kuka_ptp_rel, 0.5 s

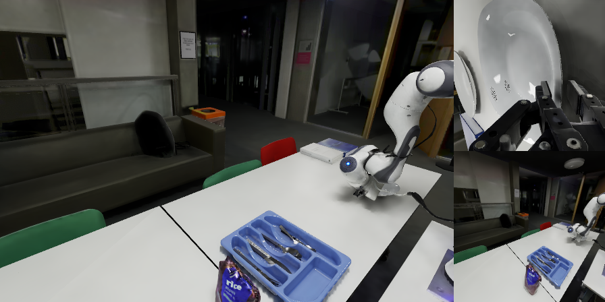R joints -22 34 1 -129 -93 132 67, 435 -314 30, -4 -78 -62, 3 62 -78, 27. Camera 83 894 654, 72 -58 -38, -62 -78 3

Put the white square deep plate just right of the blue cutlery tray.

PTP_REL {A1 -0.21, A2 0.07, A3 0.13, A4 0.05, A5 -0.24, A6 0.15, A7 0.02}
GRIP(0.3)
